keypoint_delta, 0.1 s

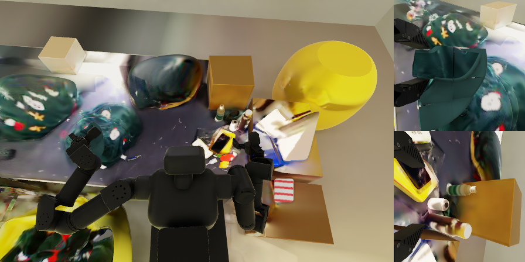R 305 1116 543, -22 59 78, 96 -2 28, 108. L -661 1030 460, -58 68 45, 52 73 -44, 61. Camera 1308, 2 89 46, 100 -2 0

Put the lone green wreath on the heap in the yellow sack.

L478501478473470513513528473
